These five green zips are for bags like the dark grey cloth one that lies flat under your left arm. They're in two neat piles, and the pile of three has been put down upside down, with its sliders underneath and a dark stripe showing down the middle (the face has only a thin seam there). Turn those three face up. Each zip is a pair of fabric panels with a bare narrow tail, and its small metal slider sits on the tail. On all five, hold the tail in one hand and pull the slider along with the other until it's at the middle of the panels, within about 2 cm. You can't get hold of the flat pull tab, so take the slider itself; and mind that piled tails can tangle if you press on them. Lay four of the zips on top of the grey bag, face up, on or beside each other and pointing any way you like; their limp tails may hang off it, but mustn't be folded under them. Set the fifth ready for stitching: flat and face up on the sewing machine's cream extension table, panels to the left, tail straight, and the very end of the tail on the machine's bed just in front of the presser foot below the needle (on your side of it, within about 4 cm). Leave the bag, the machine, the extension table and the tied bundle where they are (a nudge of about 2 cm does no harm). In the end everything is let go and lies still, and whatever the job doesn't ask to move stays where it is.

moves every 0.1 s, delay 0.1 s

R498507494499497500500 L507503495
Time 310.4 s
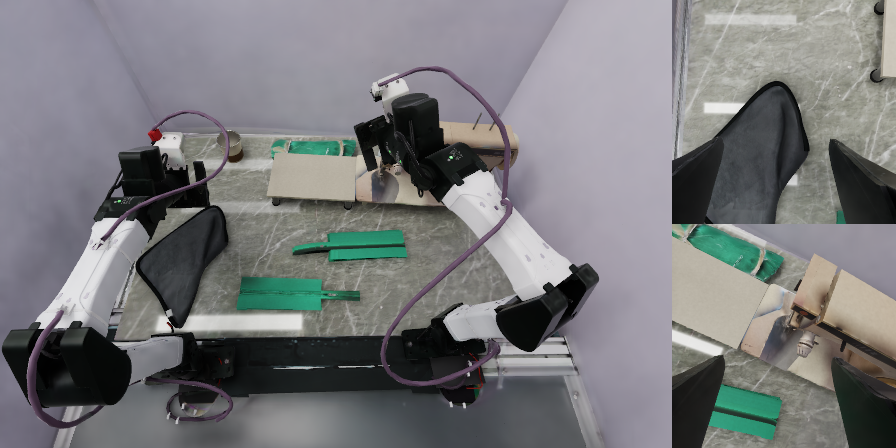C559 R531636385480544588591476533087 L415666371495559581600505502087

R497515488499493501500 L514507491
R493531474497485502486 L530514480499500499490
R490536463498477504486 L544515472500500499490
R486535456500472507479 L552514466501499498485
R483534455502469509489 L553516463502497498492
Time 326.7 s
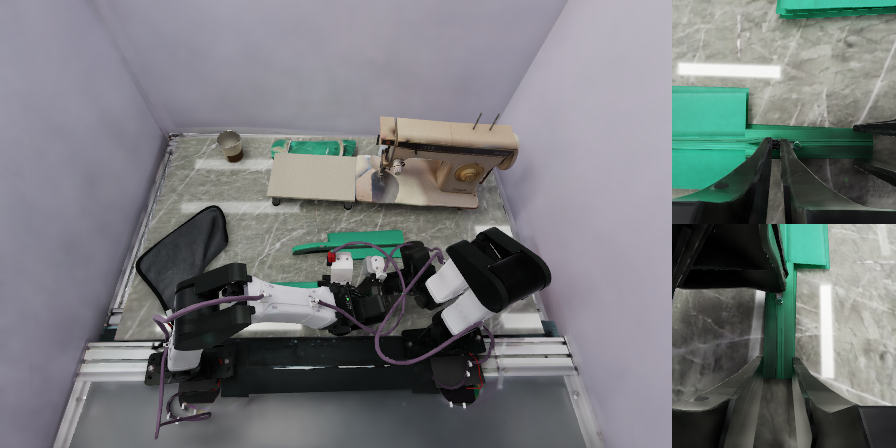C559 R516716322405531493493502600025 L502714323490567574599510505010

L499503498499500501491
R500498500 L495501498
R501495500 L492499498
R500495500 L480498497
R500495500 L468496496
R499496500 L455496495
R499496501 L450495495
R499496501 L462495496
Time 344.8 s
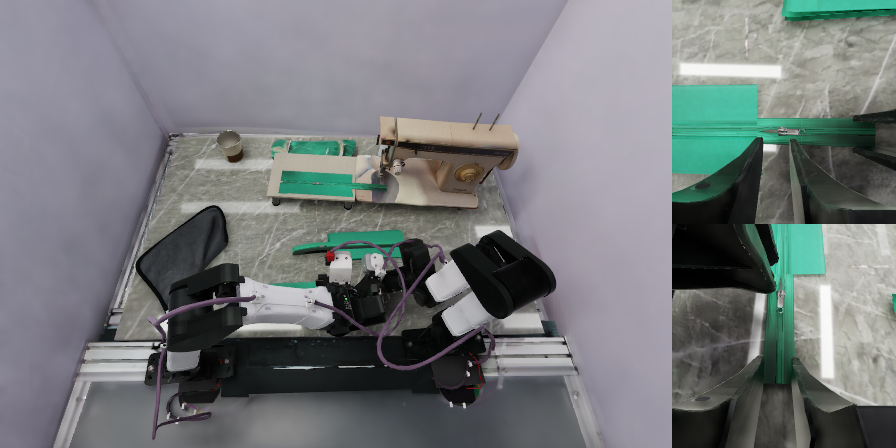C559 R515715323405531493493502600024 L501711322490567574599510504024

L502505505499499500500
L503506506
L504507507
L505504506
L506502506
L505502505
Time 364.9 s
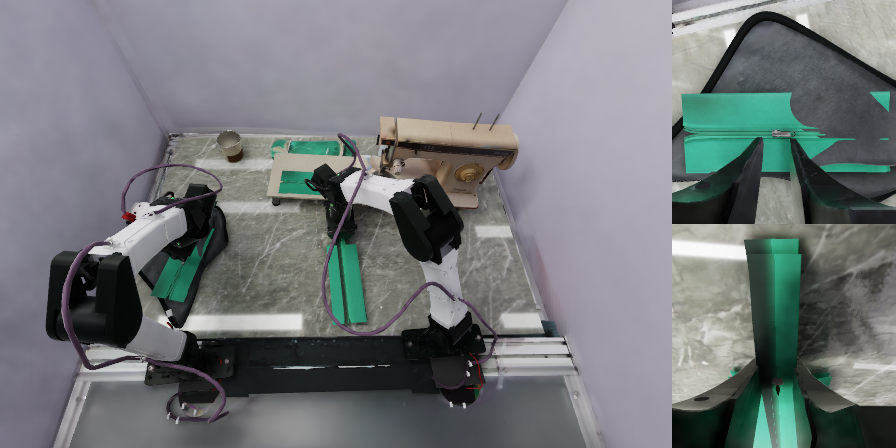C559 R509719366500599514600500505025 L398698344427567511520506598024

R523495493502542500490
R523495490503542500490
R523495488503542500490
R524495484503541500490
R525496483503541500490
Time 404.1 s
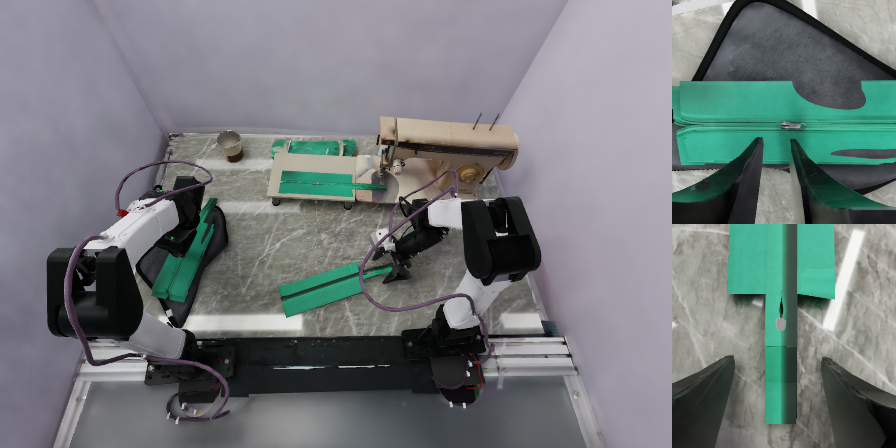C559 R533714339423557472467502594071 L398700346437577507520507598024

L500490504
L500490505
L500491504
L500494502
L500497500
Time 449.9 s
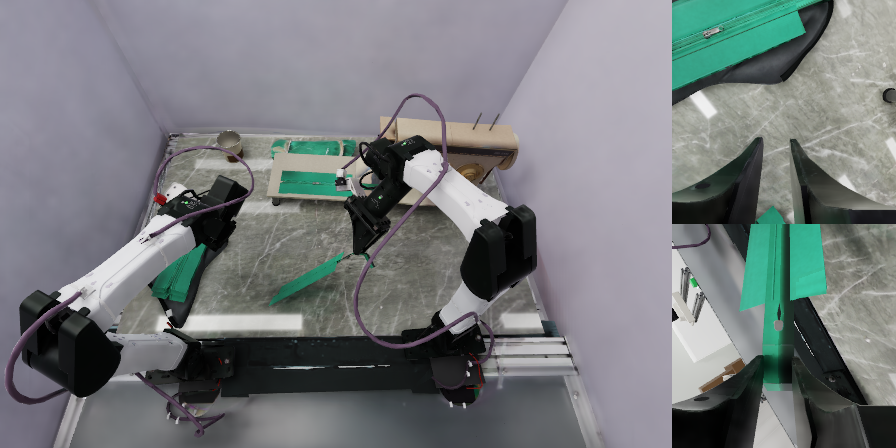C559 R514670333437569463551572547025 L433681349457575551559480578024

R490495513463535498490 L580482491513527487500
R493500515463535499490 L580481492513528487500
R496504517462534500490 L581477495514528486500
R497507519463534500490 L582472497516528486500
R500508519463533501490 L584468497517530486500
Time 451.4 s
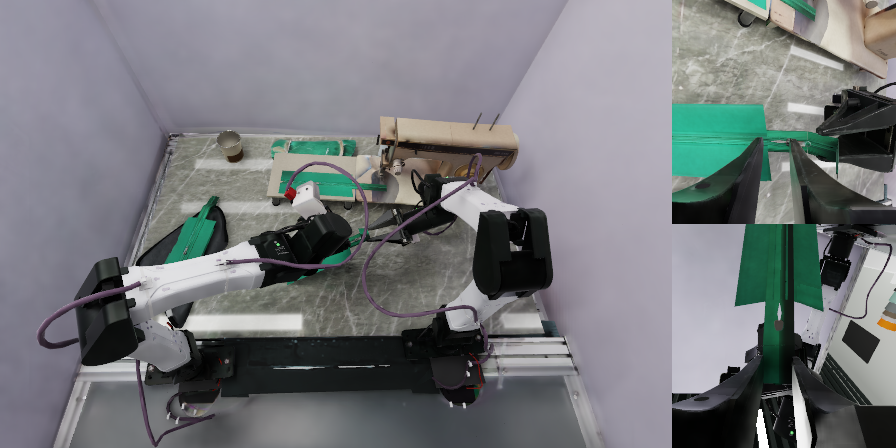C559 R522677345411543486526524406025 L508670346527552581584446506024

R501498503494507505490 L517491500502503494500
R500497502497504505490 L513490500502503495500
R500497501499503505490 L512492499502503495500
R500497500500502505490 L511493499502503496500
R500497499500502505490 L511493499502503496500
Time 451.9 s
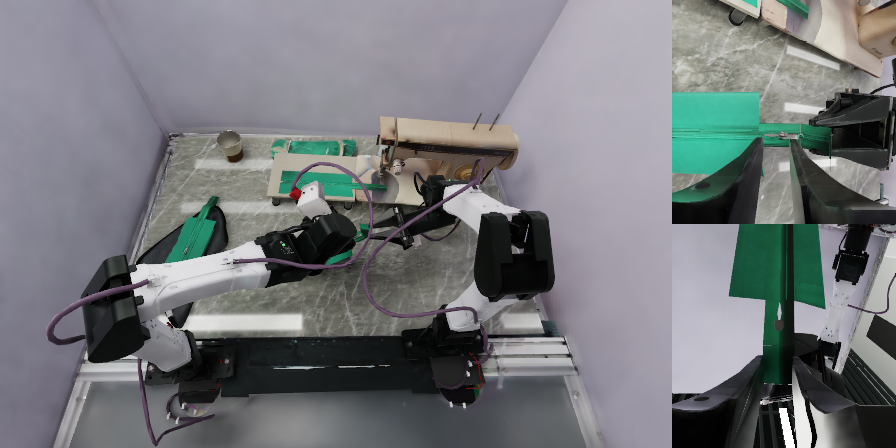C559 R523677347410542489519517403025 L510670347528550582583445505024

R500498499500502504490 L510495498501503497500
R500498500501501503490 L507497498500503498500
L504499499
L503500499
L502501499
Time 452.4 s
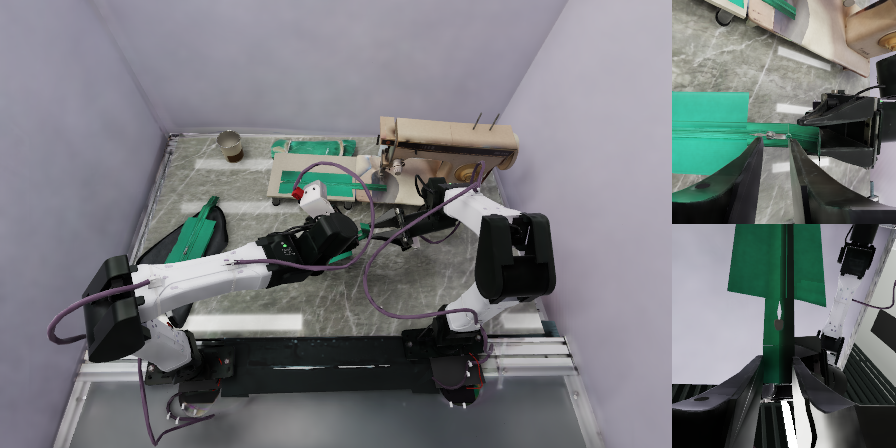C559 R523676347408538491517518403025 L512668347531548582581442503024

hold
hold
hold
hold
L498501501
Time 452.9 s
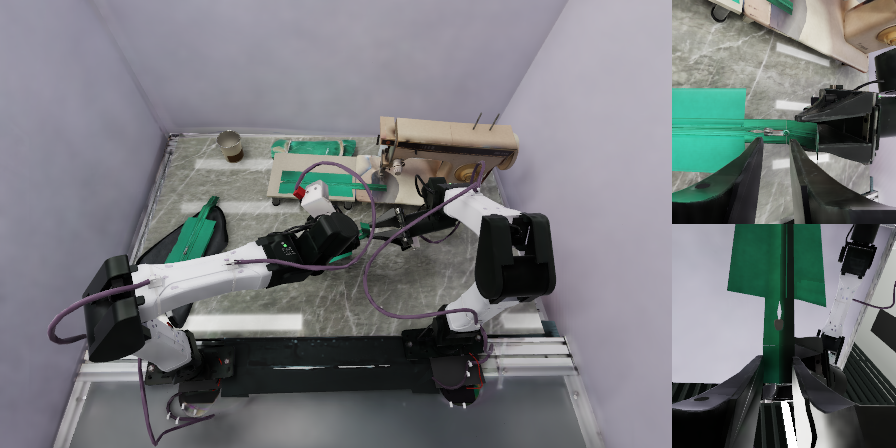C559 R523676347408538491517518403025 L513668346533548581581442502024

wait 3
L499504500
L500507500
L500512501
L501516502
L500516502
L499519501
L497521500
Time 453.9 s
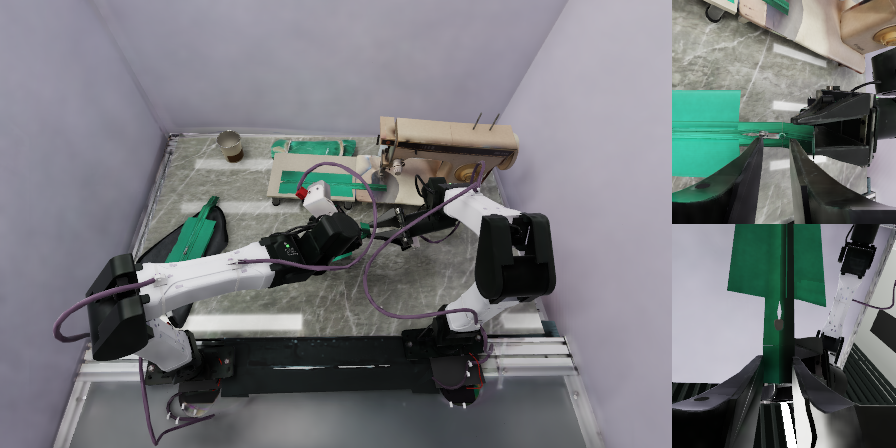C559 R523676347408538491517518403025 L515669347534547581580440501024

L496520500
L496518500
L496516500
L496515500
L496516500
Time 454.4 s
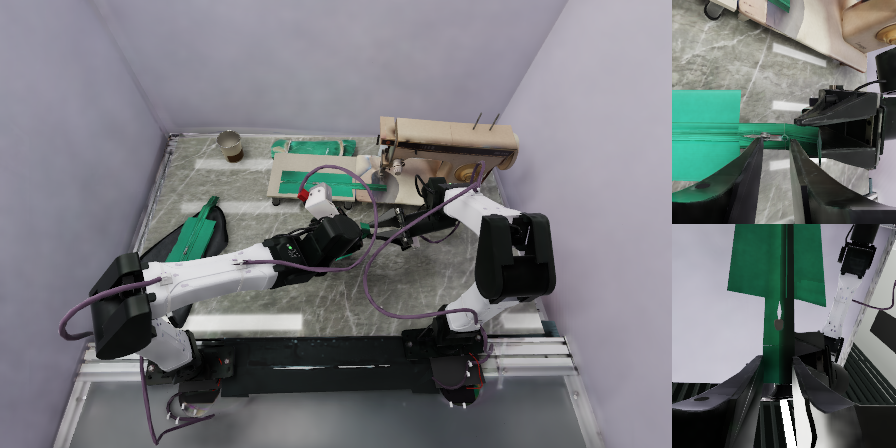C559 R523676347408538491517518403025 L515671347534547581580440501024

L496516500
L496517500499499502500
L496516499499499502500
L496516499
L495515499499499502500
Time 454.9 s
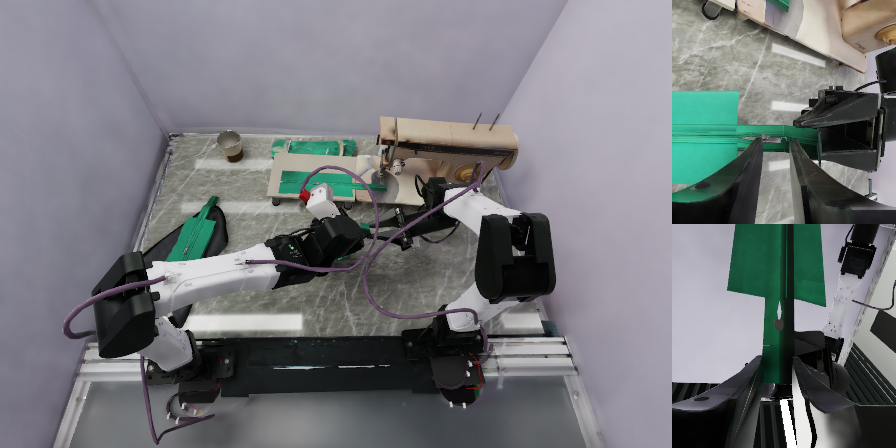C559 R523676347408538491517518403025 L516672347534547581580440501024

L495515499499499503500
L495515499498499503500
L495515499498499503500
L495513499
L496509500
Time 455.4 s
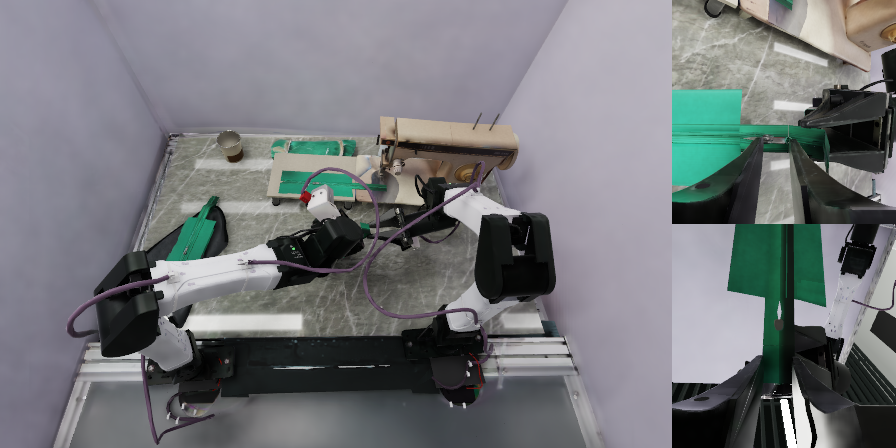C559 R523676347408538491517518403025 L516674347534548581581441501024

L498504501
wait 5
L501501502
L503503503
L504504504
L505504505
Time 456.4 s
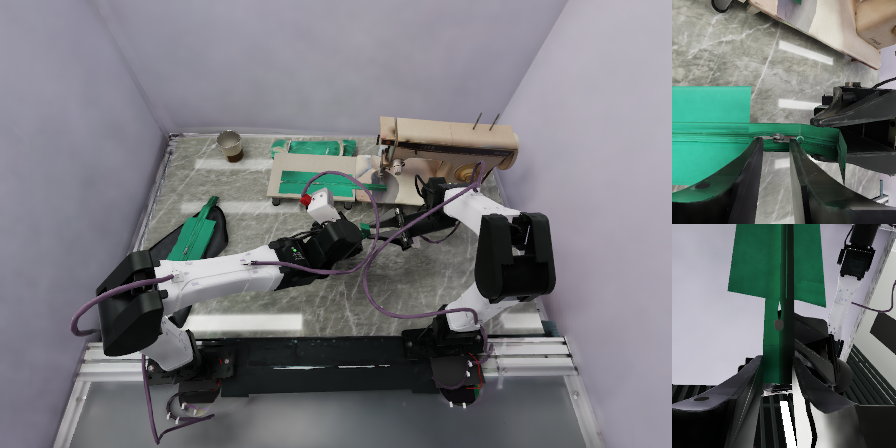C559 R523677347408539491517518403025 L515677347533549581582442502024

R499497499 L504502504
R499495499 L503501503
R499495499 L503500502501500499476
R499495498 L502500502501500500477
R499495499 L501501502500500500485
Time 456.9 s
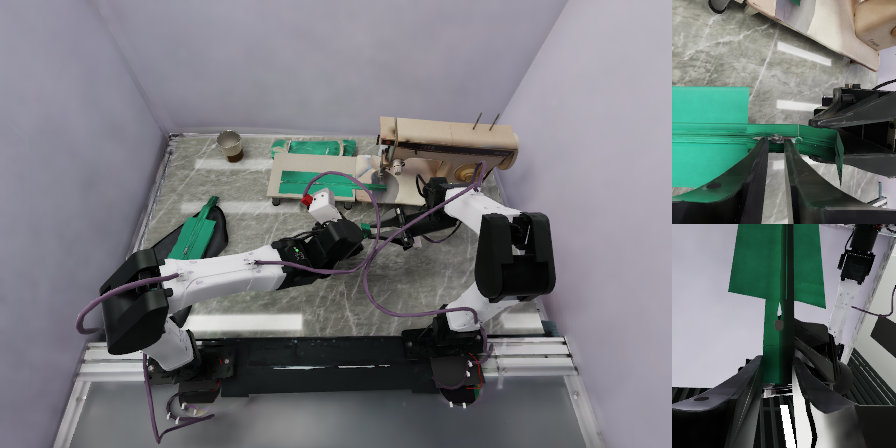C559 R523677347409540492517518403025 L516677348533549581581442502012

R499495498 L501501501500500500491
R499495499 L501501501500500500491
R499495499 L501501501500500501491
R499495499 L497502501
R499495499 L494502500
R499496498 L484508499
R499496499 L474515499
R498496498 L463523498
R498496499 L459526498
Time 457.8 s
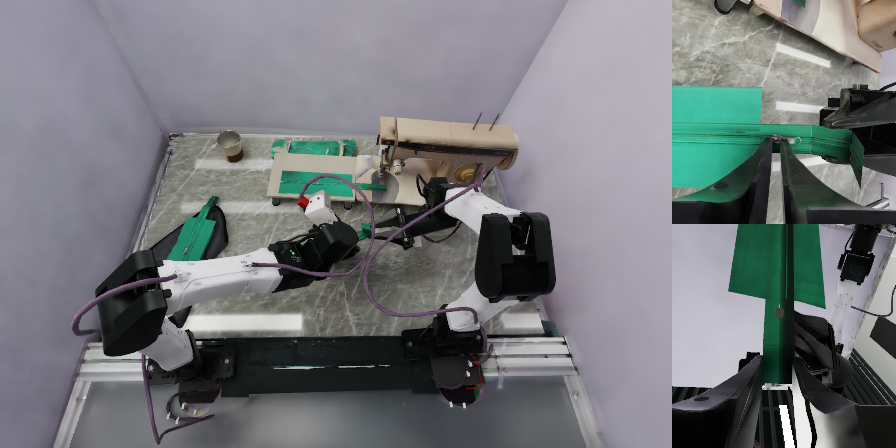C559 R523677347409540492517519403025 L513680348533548581581441502010

R498496499 L469518498
R500498500 L464524499499500504491
L461528499499499506491
L463526499499499506491
L466523499499499506491
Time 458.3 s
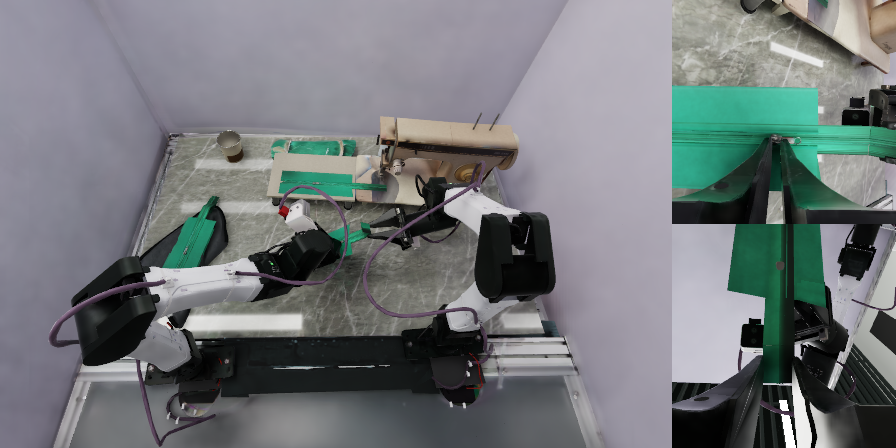C559 R523676347408538491517519403025 L504687347536546581577437502010

L469520499500500507491
L469520498499500507491
L471518498499500507491
R501502500 L474515498499500507491
R501502500 L477513498500499508491
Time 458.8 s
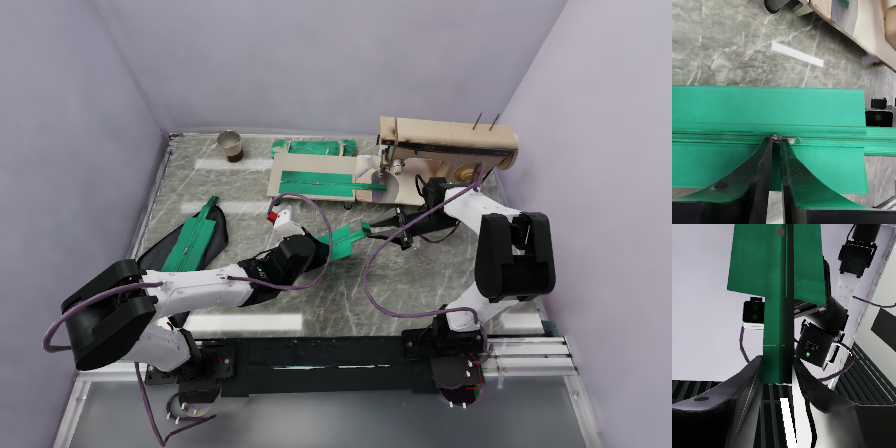C559 R523676347407537491517519403025 L497692347536546581577436502010

R501503500 L478512498500499508491
R501503500 L478511498500499508491
R500503500 L477512498500499507491
R500503499 L477512498500499507491
R500503499 L478511498500499507491
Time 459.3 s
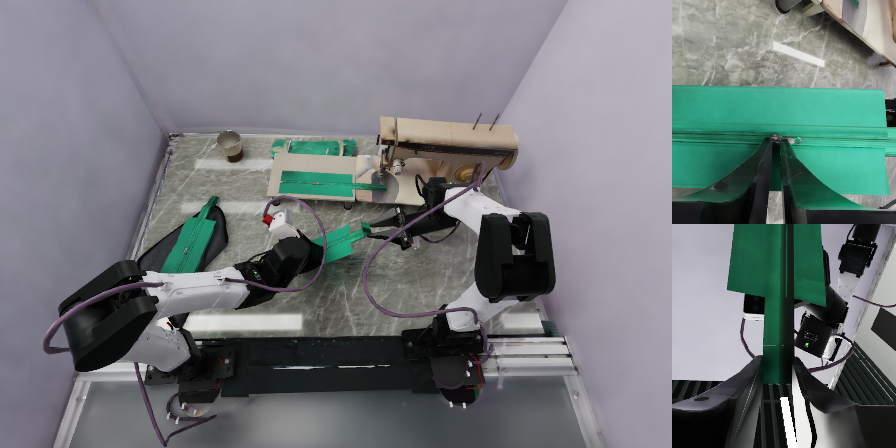C559 R523675347407537491517518403025 L495695347536546581577436502010

R501502500 L481508498499499507491
R501503500 L483506498499499507491
R501502500 L485504498500500507491
R500502499 L485504498500500507491
R500502500 L486503498500500507491
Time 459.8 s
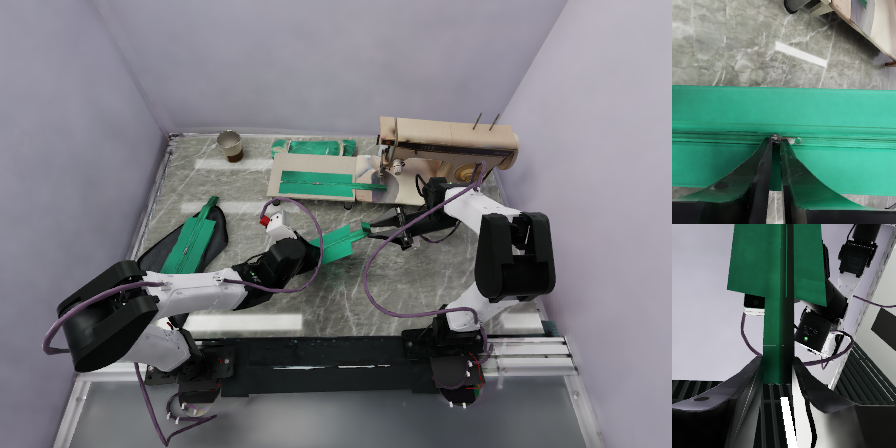C559 R523676347407537491516518403025 L493696347535547581578437502010

R500502500 L487502498500500506491
R501503500 L489502498500500505491
R500503500 L491503498500499504491
R500503500 L495502499
R500503500 L498501500
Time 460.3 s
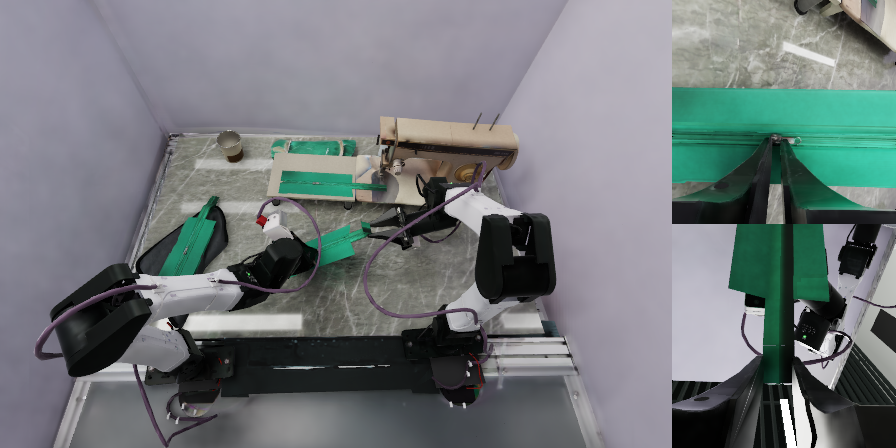C559 R523676347408538492516519403025 L490697347533548581580440502010

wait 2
L501498501
L501498501
L501498501
L502498501
L502498501
L502498501
L502498501
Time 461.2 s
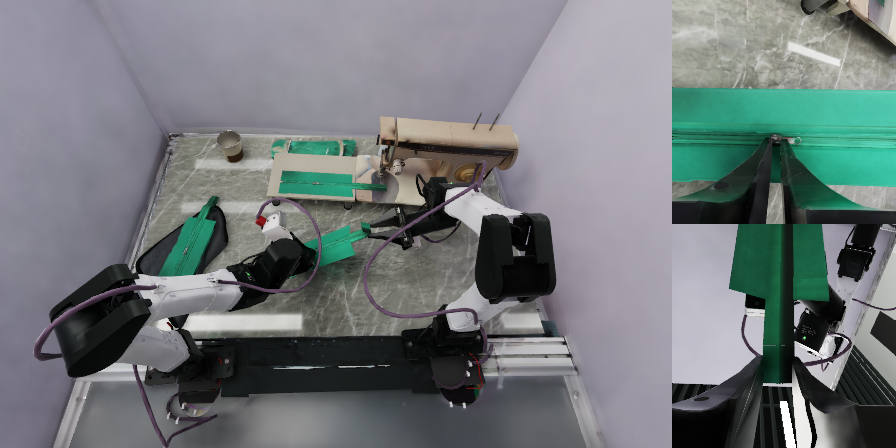C559 R523676347408539492517519403025 L489698347532549581582442503010

L502498500
L502498500
L502498500
L502498501
L502498501
L502498501
R500500500499500500538 L502498501
R500500500499500500538 L502498501
R500500500499500500536 L502498501
L505499499499502498491
L506499498499503498491
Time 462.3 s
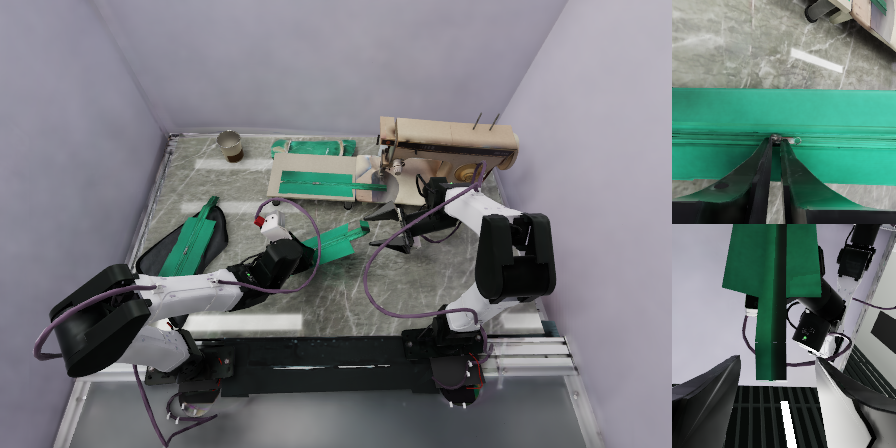C559 R523676347408539491517518403062 L488697348529548583582443504010

L506499498499503498491
L506499498499503498491
R506497500 L502498497499503498491
R513494500 L498496496499503499491
R524489499504499500500 L488491495499502500491
R533484500509497499500 L478486494499501502491
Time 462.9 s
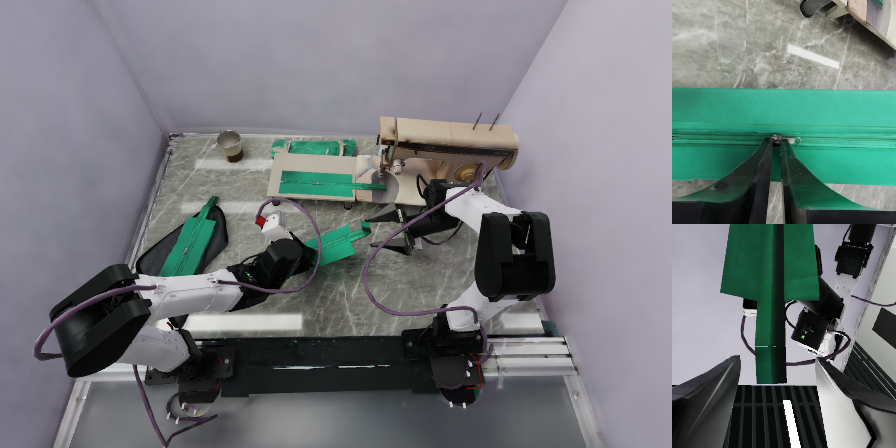C559 R525676346408538490517516403062 L489697347532548581581441503010

R528486498523491495496 L464483496496499508491
R518491493533484490500 L455486498492498516491
R507498489543479486491 L446493502486498527491
R503501490549477483494 L443491507483498533491
R502501492555476482491 L440489509480498538491
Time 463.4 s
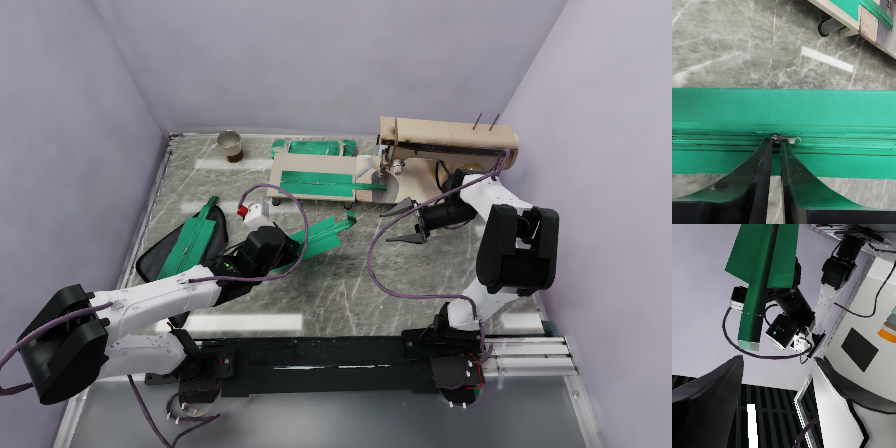C559 R532672347410543493525539411055 L477689350523555581585449510010

R502502497559476482495 L436492506478498541491
R503504503560477482491 L431500502476496541491
R504505506561477481494 L423504499476493539491
R503508514560482478489 L413503497479486531491
R501512520558487475493 L409498498484480524491
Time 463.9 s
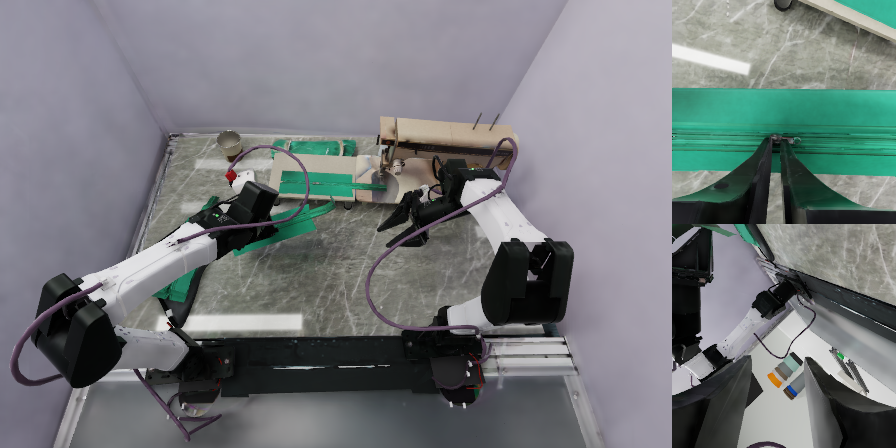C559 R531672343419559502553574458043 L457684358494573568596485524010

R498518533555497470485 L406495499488475516491
R496520547554506467490 L407493501491472512491
R495519560554515465484 L413494502493470509491
R496515570556521466490 L420495502493469507491
R498510577556524469485 L436500500492467507491
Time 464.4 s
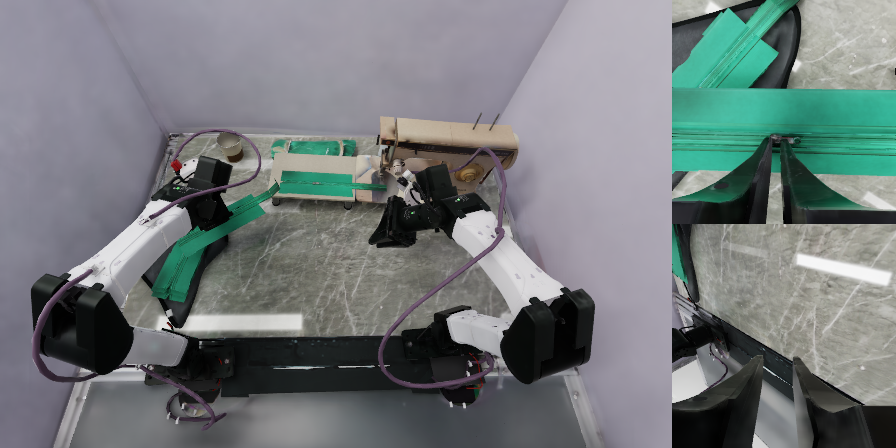C559 R526681346440574530579561507023 L424683361463577552582501557010

R500503582556526472491 L448504498492465506491
R503498587552525478492 L461510495490463507491
R505496590548524482500 L467513490489461507491
R507495590544521485500 L470512487489461508491
R506491587542518486500 L471510484489462509491
